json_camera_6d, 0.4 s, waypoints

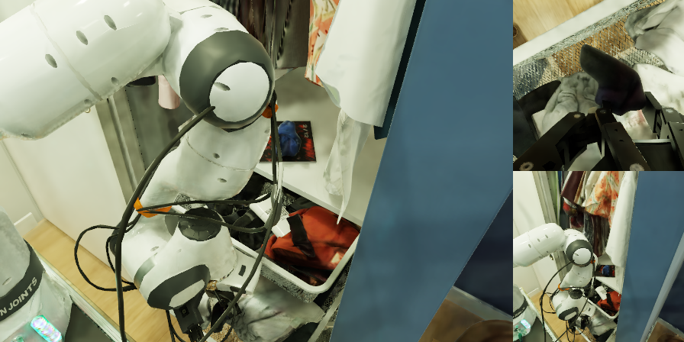R -66 294 971, 8 61 79, -47 -67 57, 35. Camera 653, 0 -71 -70
{"arm": {"position": [-0.066, 0.294, 0.971], "rotation": [-0.879, 0.418, -0.229, -0.469, -0.674, 0.571], "gripper": 0.035}}

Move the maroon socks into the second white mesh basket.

{"arm": {"position": [-0.059, 0.330, 1.011], "rotation": [-0.879, 0.419, -0.227, -0.468, -0.670, 0.576], "gripper": 0.000}}
